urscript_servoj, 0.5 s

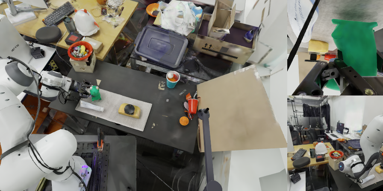R joints 38 70 -21 -94 -35 122 143, 527 -13 73, -7 -85 -52, 100 -3 -8, 52. Camera -101 -346 1213, 46 -1 -89, -2 -100 0
servoj([0.6715, 1.2191, -0.3703, -1.6399, -0.6170, 2.1345, 2.4984])
rq_move(101)

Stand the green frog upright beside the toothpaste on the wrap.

servoj([0.6570, 1.2485, -0.3620, -1.6070, -0.6024, 2.1318, 2.4853])
rq_move(216)
